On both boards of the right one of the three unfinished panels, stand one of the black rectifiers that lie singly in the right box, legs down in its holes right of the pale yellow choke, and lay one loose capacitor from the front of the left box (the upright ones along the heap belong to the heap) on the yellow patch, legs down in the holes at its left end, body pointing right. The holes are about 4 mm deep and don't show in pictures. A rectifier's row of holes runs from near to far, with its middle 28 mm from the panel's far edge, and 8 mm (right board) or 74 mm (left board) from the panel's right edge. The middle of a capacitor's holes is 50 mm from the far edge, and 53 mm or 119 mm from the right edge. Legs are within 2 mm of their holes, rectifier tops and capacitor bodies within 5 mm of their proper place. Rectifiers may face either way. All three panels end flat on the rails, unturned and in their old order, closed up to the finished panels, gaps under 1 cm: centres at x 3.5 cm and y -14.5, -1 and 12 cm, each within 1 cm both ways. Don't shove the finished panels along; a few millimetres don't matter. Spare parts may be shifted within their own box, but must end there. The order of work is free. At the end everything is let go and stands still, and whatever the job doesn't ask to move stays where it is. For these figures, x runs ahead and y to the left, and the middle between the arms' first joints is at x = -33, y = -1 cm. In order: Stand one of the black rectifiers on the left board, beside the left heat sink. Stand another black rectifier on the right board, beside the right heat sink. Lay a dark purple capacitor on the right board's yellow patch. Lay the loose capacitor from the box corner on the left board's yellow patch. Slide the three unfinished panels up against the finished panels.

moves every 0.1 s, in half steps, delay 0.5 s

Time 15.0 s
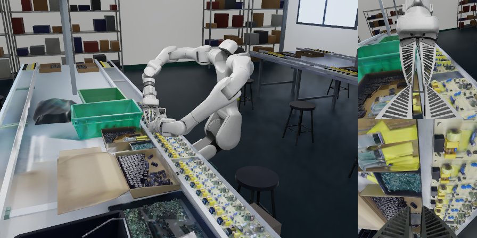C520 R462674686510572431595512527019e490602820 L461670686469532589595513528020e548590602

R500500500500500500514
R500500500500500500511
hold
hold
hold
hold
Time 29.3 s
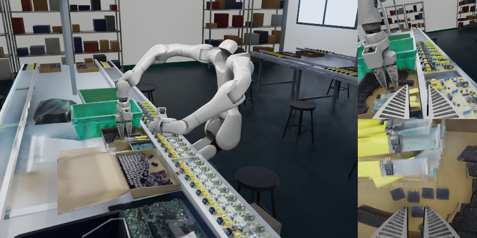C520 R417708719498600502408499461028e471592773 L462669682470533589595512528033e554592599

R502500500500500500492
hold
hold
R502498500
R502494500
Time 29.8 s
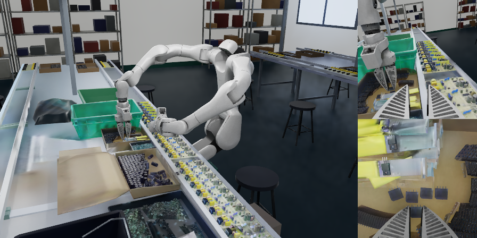C520 R416708718498600502408499462020e472593773 L462669682470533589595512528033e554592599

R498494504500474500490
R495496509500448500490
R489498509500462502490
R490500505500488502490
R490500505
R491502507
R491500507502498502514
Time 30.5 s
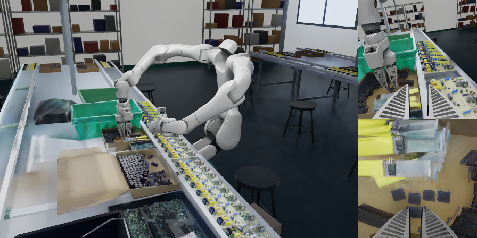C520 R417708718499600501413499451020e471592774 L462669682470533589595512528033e554592599

R491500507502498502508
R488500505502500502506
R486502503
R488502505
R488500505
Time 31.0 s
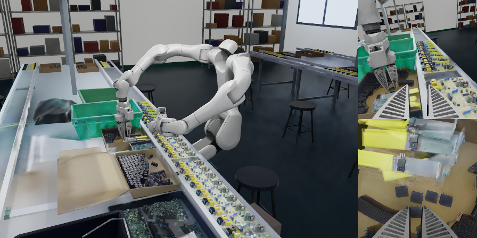C520 R417708718499600500418499442020e471592775 L462669682470533589595512528033e554592599

R488500503
R488498503
R492498499
R495498494
R497498492
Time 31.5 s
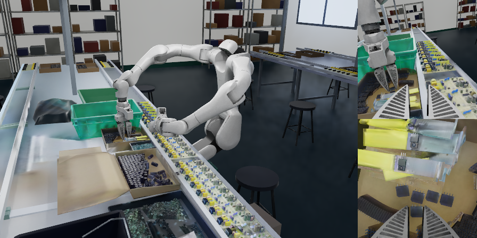C520 R417708718500600501418500443024e471592774 L462669682470533589595512528033e554592599

R499498490
R499500490e499488494
R499500492e500488496
R499500490
R499500490
R499500492
R499500492
R499500492
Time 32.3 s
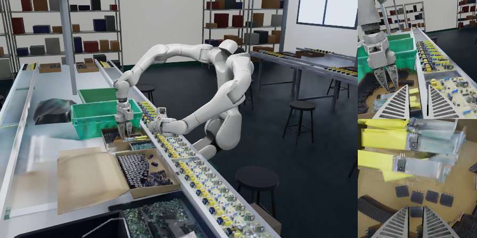C520 R417708718499600502418500443024e471591773 L462669682470533589595512528033e554592599

R499500492
R499500492
R499500490
R500498496
R500498500498500502500
R500498500498500502487
R500498498498502500487
R502498500500502500492
R500498500500500500492
R500498500500500500492
hold
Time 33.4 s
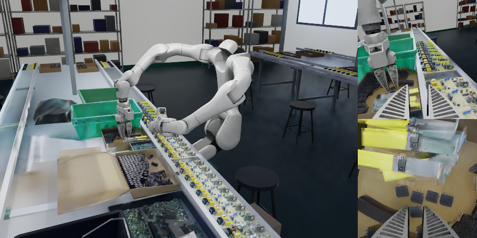C520 R417708718498600502418499442022e471590774 L462669682470533589595512528033e554592599

hold
R500496502
R500492502
R492494505
R487498509500498500490
R491502507
R497506506
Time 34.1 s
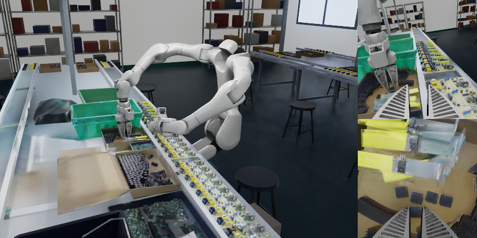C520 R417708718498600501418499443020e471590774 L462669682470533589595512528033e554592599

R499506506502498500514
R498504504502498500508
R498504502502498500505
R498502502
hold
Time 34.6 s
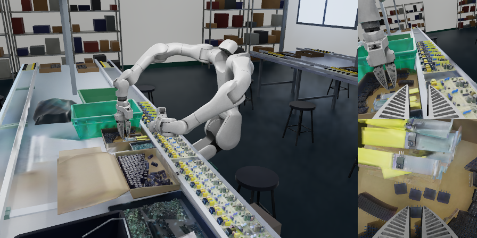C520 R416707719498600500418498442020e471590775 L462669682470533589595512528033e554592599

hold
hold
hold
R498496502
R498494500
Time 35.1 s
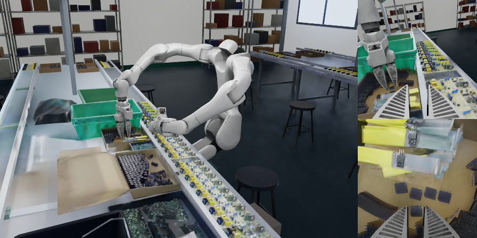C520 R416707719499600501418499442027e471591774 L462669682470533589595512528033e554592599

R503494494
R505494487
R505496487
R503496488
R501496490
R499496492
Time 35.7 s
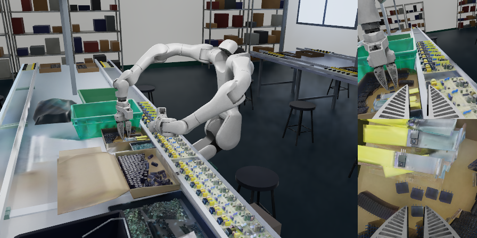C520 R416707719499600502419500442027e471591774 L462669682470533589595512528033e554592599

R497494494
R497494494e500488500
R497496494
R501496492
R502498496
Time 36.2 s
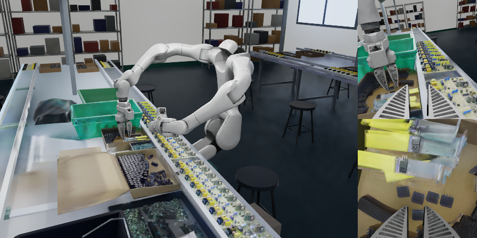C520 R417707718499600502419500441027e471590773 L462669682470533589595512528033e554592599

R502498496
hold
hold
hold
hold
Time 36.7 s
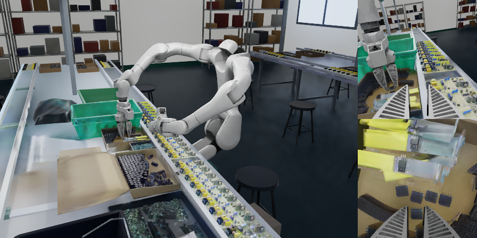C520 R417707718498600502419500441027e471589773 L462669682470533589595512528033e554592599

R502504500
R502506498
R502508500
R502510500
R504508502
R504506502
R504506502
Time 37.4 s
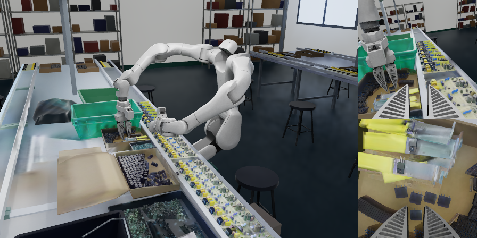C520 R417707717498600501419499442027e471589773 L462669682470533589595512528033e554592599

R504506502
R504504502
hold
hold
hold
R500502502500502500484
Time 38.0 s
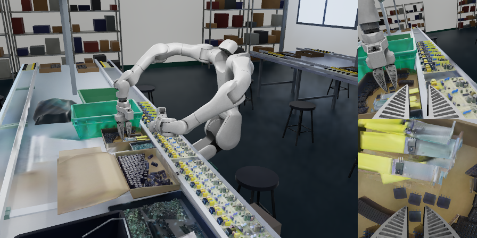C520 R417707717498600501419499442027e471590772 L462669682470533589595512528033e554592599

R500502500500502500484
R500500500500500500492
R500500500500500500493
R500494500500500500493
R500488500
R498466500
R498444500
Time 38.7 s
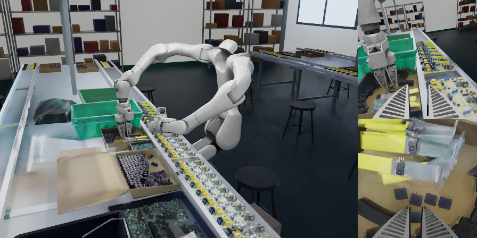C520 R417708717498600501419499442019e471589773 L462669682470533589595512528033e554592599

R500434498496484502490
R504432498492466503490
R504422500488444505490
R508410499487430507490
R519424492483426512490
R526446483478426516490
R534462478476426519490
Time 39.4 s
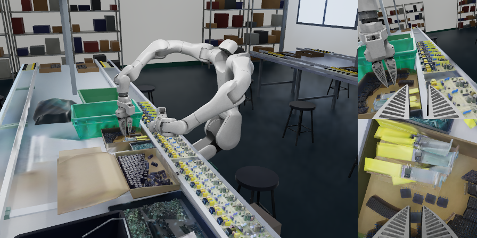C520 R419699716499600499423499436019e472583776 L462669682470533589595512528033e554592599

R538470478476428519490
R542476480476430519490e516518555
R542478480476430519490e513530547
R545490483478432518490
R543494486482436520490
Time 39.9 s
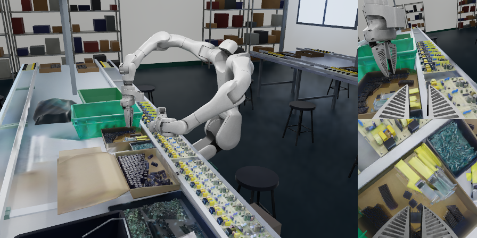C520 R424683711496598481474481405019e474574790 L462669682470533589595512528033e554592599

R541494484482440524490
R539496484483442526490
R539500484485444528490
R537500484485444532490
R534500480484442536490e520536536
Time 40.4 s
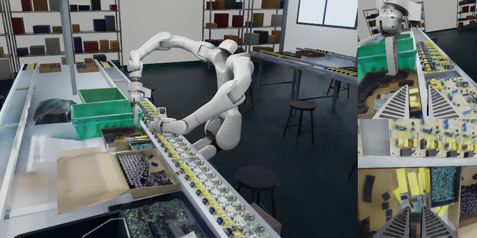C520 R435676701499590457537461416019e478577802 L462669682470533589595512528033e554592599

R534498476482442538490e522538538
R540508480484444540490
R538502478482442542490
R540498474480440542490
R540500474480440542490
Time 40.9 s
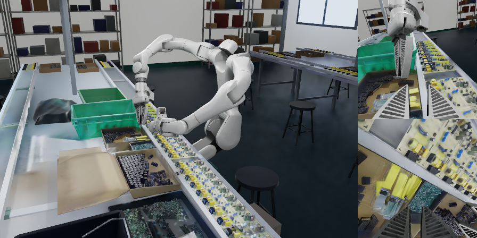C520 R446674695503583444582466454019e481582809 L462669682470533589595512528033e554592599

R532500479485452534490
R521500486490466523490
R507500493495482513490
R500502500499494506490e504512504
R492502503e504510504
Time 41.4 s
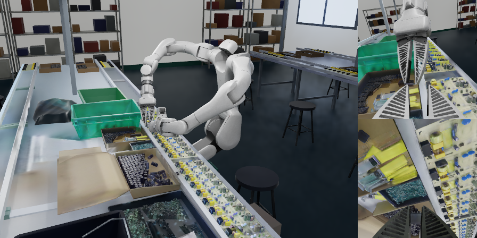C520 R457674688507575434600497508019e487589817 L462669682470533589595512528033e554592599

R495506507
R492504505
R492502503
R494500501
R496500500
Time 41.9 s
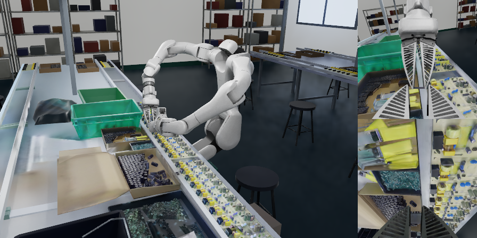C520 R462673685512571431596511527019e489592819 L462669682470533589595512528033e554592599

hold
hold
hold
hold
L500502504
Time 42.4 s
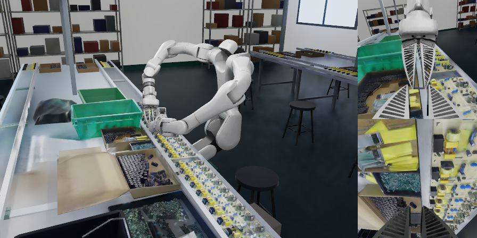C520 R462674686511572431595512527019e489592820 L462669682470533589595512528033e554592599

L499504510500498500500
L497506514
L497508514
L497508512
L497508514
L499508510
L499508506
L500506502
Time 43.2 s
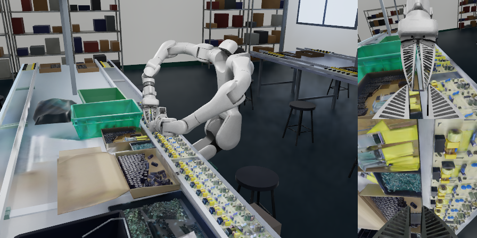C520 R462674686511572431595512527019e489592820 L462669684469533589595512529033e554592600

hold
hold
hold
hold
L500502500500498500478
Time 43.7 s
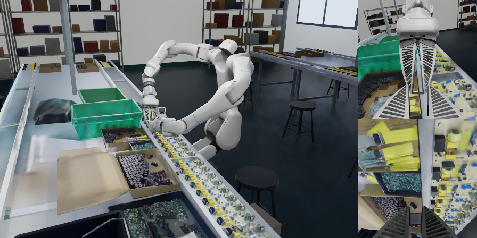C520 R462674686511572431595512527019e489592820 L461670686469533589595512529033e553593600

L500502500500498500478
L502500500500498500490
L500500500500500500492
L500500500500500500492
L500500500500500500492
R498500500500500500514
R498500500500500500513
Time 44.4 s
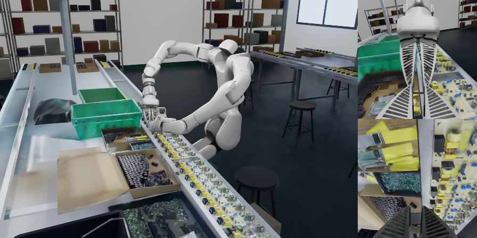C520 R462674686511572431595512528019e489592820 L461670686468533589595512529020e553593600

R500500500500500500511
hold
hold
hold
hold
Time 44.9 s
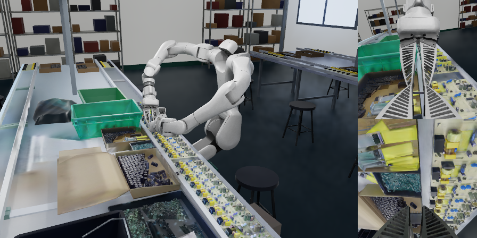C520 R462674686511572431595512528025e489592820 L461670686468533589595512529020e553593600

R501492506
R497484514
R493470529
R490458539
R466466540504506500500 L499502512492498497490
R442478538510510497500 L501504526483496492490
R410480547517514494509 L497496545473494489490
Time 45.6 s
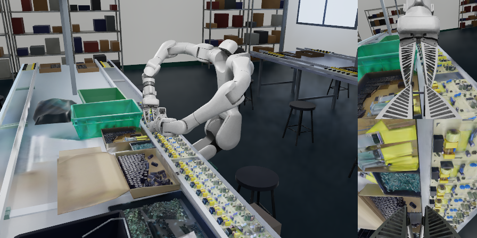C520 R462673686511572431595512528031e489592820 L461670686468533589595512529020e553593600

R393476555523516492509 L496498555465494488490
R385486556529520491506 L494494559460496486490
R385500552531524491500 L496496561460496486490
R413506535525518491500 L499498568458494484490e442436538
R442504520517512494500 L502502574456494482490e418436561
